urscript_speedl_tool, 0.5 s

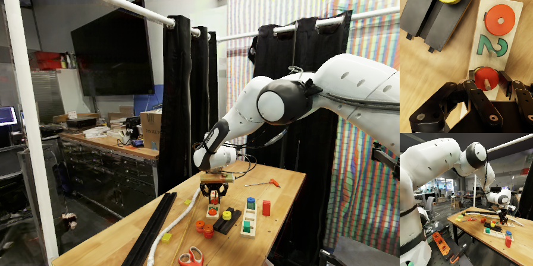R 46 536 841, 0 100 0, -100 0 3, 36. Camera 561, -1 22 97, 100 5 0

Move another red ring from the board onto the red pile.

speedl(in_tool([0.039, 0.004, -0.088, 0.00, 0.00, -0.02]), a=5)
rq_move(193)
